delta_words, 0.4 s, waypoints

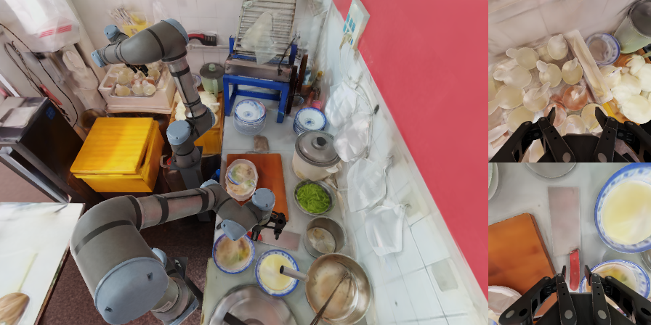R 54 1023 371, -4 100 1, -28 -1 -96, 43. L -635 916 1336, 12 97 23, 90 -1 -43, 84. Camera 1091, 0 81 58, 100 0 0

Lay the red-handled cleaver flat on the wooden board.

R right 5 down 50 near 3 tipaway 2 cw 1 tipleft 5 open 1 L right 0 tipaway 0 close 1
